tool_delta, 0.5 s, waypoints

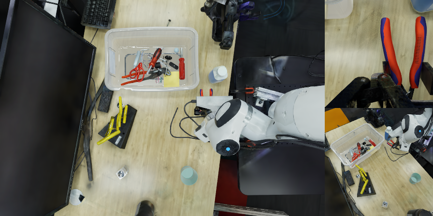R 197 956 66, -1 89 46, 100 1 0, 42. Camera 1029, -1 100 5, 100 1 0

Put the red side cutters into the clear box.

R523508464499501500460
